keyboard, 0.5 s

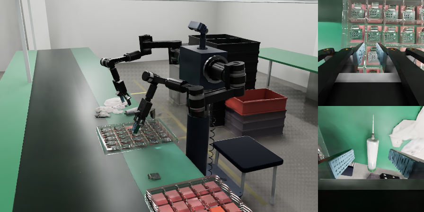R -249 755 2124, 26 94 22, -64 0 77, 78. L -151 778 1688, -39 91 -15, -36 0 93, 29. Camera 859, 0 34 94, 100 0 0

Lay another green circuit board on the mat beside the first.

R> z2 L> f4 w5
